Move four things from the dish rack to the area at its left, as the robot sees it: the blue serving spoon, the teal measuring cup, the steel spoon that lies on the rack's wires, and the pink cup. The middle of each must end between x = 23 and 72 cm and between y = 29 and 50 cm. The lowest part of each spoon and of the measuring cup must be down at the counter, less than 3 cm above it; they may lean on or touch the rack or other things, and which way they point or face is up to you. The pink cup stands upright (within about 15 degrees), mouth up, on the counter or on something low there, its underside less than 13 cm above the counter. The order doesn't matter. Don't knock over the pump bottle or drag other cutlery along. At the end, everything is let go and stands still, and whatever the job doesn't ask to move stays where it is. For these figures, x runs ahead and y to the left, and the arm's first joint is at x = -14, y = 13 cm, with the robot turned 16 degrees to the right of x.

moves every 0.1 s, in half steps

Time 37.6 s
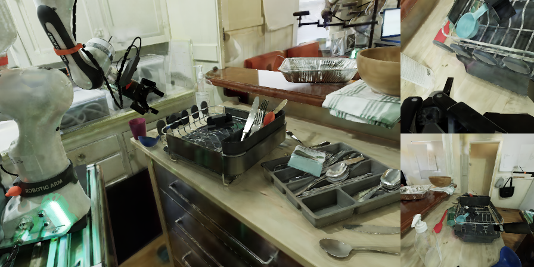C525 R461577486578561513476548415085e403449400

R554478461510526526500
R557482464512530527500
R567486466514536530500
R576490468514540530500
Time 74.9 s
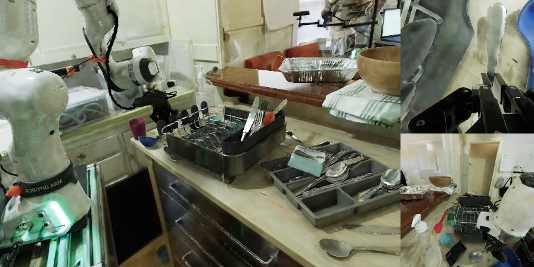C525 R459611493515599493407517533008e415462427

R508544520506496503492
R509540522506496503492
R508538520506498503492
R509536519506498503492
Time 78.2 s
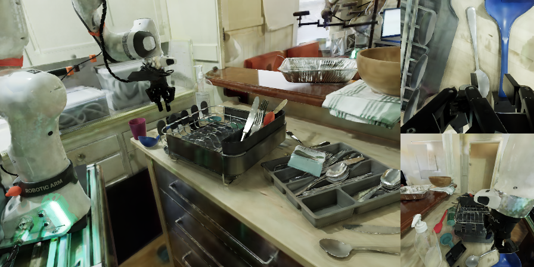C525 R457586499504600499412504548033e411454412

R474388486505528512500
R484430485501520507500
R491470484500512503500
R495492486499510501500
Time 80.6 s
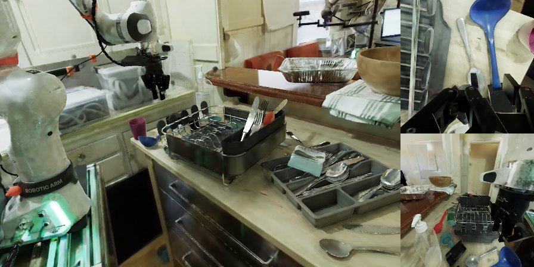C525 R454574497500600499418500557033e408450404

hold
hold
hold
hold
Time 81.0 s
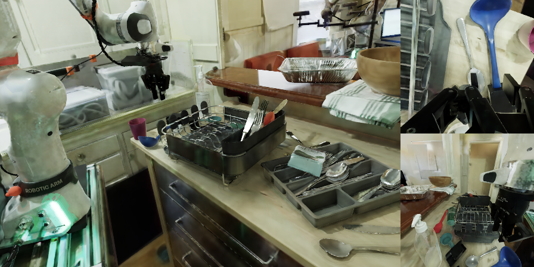C525 R454574497500600499418500557033e408450404

done
